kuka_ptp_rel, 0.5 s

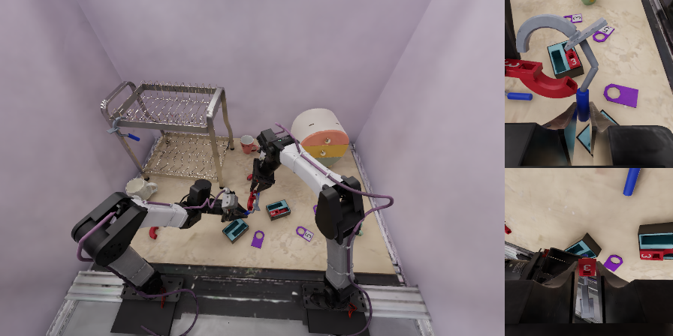R joints 29 116 105 -63 -18 32, 337 -33 147, 9 41 -91, 3 -91 -41, 22. L joints -31 95 34 36 53 25, 254 3 92, 5 -96 -26, -100 -3 -8, 15. Camera -91 -47 801, 63 4 -78, 4 -100 -1

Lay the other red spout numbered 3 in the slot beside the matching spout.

R: PTP_REL {A1 -0.70, A2 6.50, A3 8.61, A4 -7.65, A5 -2.33, A6 -2.50}
R: GRIP(11.3)
L: PTP_REL {A1 0.90, A2 1.30, A3 2.12, A4 -3.38, A5 2.06, A6 8.73}
L: GRIP(0.0)
